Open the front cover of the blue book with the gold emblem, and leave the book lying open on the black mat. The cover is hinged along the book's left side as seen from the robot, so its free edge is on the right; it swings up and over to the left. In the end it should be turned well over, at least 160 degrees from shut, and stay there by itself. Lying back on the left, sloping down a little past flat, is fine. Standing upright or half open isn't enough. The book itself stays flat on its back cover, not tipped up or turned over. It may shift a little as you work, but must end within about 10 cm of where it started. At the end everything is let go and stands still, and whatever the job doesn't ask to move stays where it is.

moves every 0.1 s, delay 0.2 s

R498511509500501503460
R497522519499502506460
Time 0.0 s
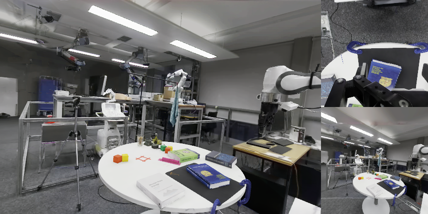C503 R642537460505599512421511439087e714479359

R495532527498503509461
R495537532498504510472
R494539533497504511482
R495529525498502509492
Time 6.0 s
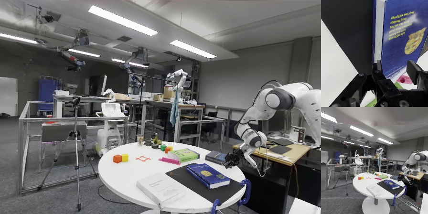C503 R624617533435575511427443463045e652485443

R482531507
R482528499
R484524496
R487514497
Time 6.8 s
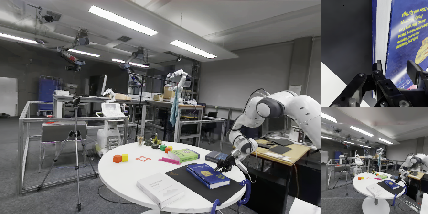C503 R613630535434575509428440465045e645495449

R499491501501501497500
R499486500501501497500
R499481500
R499473498501501497500
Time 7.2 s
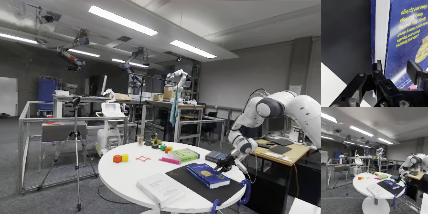C503 R612629536434575510427441465045e645495449

R499468496501501497500
R498462493500501496500
R497458489500501495500
R498467487499501495500
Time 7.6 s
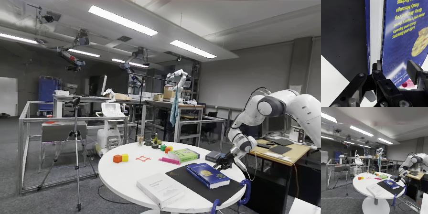C503 R612625538434574512427441464045e646493447

R499476486499501496500
R501486485498500497500
R503493486498500497500
R503496486498500496500
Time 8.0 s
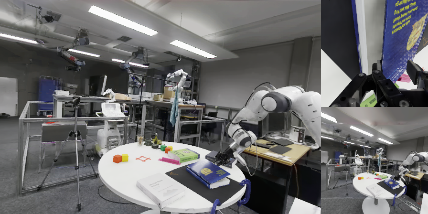C503 R610617539435575513426443464045e647488444

R503496487498500496500
R502495489498500497500
R501494493
R501496496
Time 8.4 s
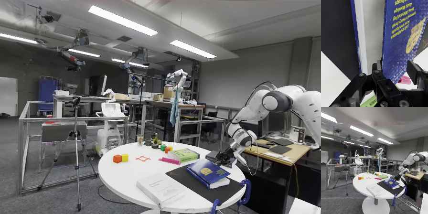C503 R611617536437577512425444464045e648487442

R501498499
hold
R501502502
R501502502
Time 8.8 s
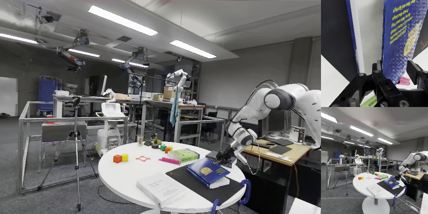C503 R611615535437577511425444465045e648485440

R501502502
R501502502
R501502502
R501502502
R501502502
R501502502
R497491501501500498500
R494480499501500496500
R484466495501499494491
R475453491502499492491
R465447485503499490487
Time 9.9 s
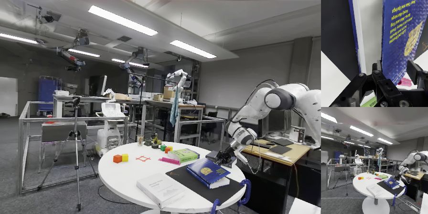C503 R611614535440579511423447464044e649484439

R459447479503499489494
R458456474503499488490
R460464472503499487495
R469475476502500489500
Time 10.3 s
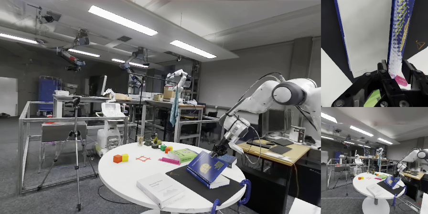C503 R604602534449585513418457462030e650479431

R471481477503500488500
R471485478503500487500
R474488481503500488500
R469490480504500486500
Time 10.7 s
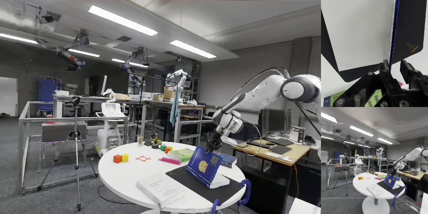C503 R590592527463592516413472459025e649475422

R466491480504500484500
R472493486504501487500
R468499487504501485500
R467505488504501482500
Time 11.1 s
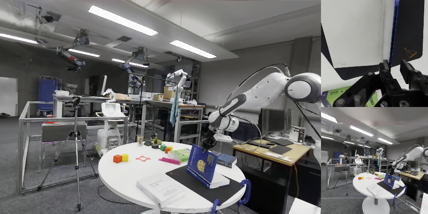C503 R581589520477595520411487457025e646475416

R474506492503501484500
R469510492503502483500
R468514491504502481500
R473513494503502482500
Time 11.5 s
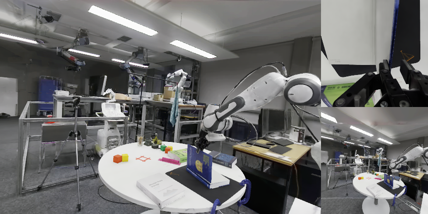C503 R572588515488596524410499456025e640477411

R470518493504502482506
R469522492504502481506
R473520494504502483500
R472526494504502484507
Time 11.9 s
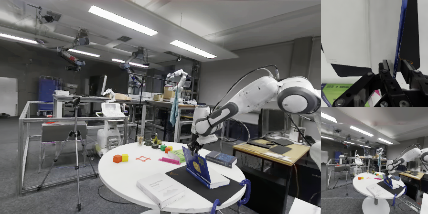C503 R563592511502596528411514457026e630484407

R472531493503502484507
R476529494502502485506
R477534495502502486506
R478539495502502486507
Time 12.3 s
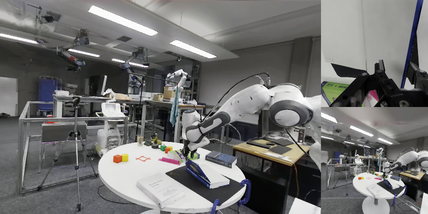C503 R554599507517593532414530459038e619496404

R484532498501502489507
R486536500501502490506
R488540500501502490506
R490542500500502491509
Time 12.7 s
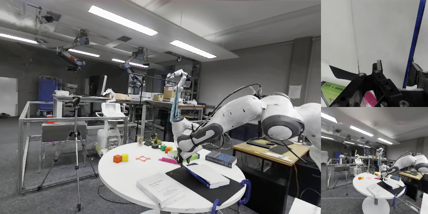C503 R549607504526590535417539461045e613506404

R492544500500502493500
R495541501500502494505
R497536502499501495500
R499529503499501496506
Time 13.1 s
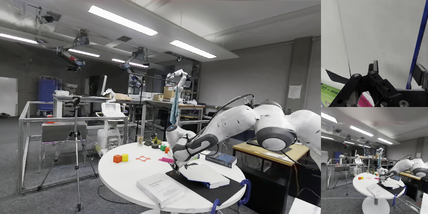C503 R545618504531587537419545462056e608516405

R501523503498502496506
R502516504498502497520
R502511503498502498514
R502507503498502498523
